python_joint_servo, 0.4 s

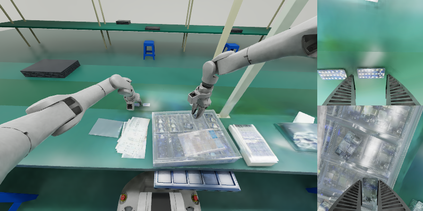R joints 61 -32 -145 -84 34 -8 51, 545 -237 90, 0 0 -100, 92 40 0, 35. L joints -2 30 57 -63 93 -46 -37, 726 203 21, 53 0 -85, 0 100 0, 71. Base. Camera 52 25 651, 72 -1 -70, 0 -100 2
right.servo_j([1.070, -0.564, -2.535, -1.473, 0.595, -0.135, 0.894])
right.gripper.move(0.035)
left.servo_j([-0.037, 0.522, 0.999, -1.093, 1.626, -0.795, -0.639])
left.gripper.move(0.071)
base.move(0.000, 0.000, 0.000)

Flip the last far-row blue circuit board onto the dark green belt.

right.servo_j([1.054, -0.559, -2.532, -1.461, 0.596, -0.134, 0.890])
right.gripper.move(0.036)
base.move(0.000, 0.000, -0.001)
